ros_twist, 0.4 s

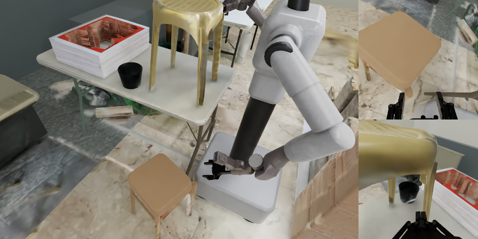R 445 -204 1076, 61 77 -20, 79 -58 19, 0. L 114 359 580, 80 7 -60, 29 -91 28, 55. Camera 2 953 1483, 30 -65 -70, -89 -46 5

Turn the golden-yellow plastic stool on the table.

right_twist: {linear: {x: -0.034, y: 0.008, z: 0.041}, angular: {x: -0.02, y: -0.04, z: 0.14}}
right_gripper: {position: 0.000}
left_twist: {linear: {x: 0.022, y: 0.001, z: 0.163}, angular: {x: -0.06, y: -0.51, z: -0.09}}
left_gripper: {position: 0.056}
